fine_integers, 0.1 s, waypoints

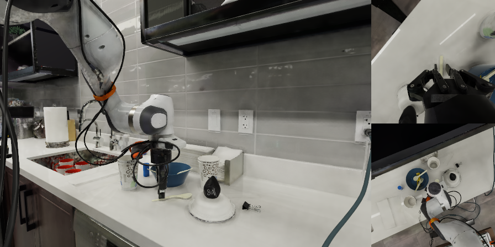R 553 90 28, -1 1 -100, 57 82 0, 34. Camera 104 -437 345, 74 67 -10, 67 -74 -1
55302,8974,2783,-9426,-29883,-80,3384

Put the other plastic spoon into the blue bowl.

55599,8919,1379,-9373,-29942,-55,3397
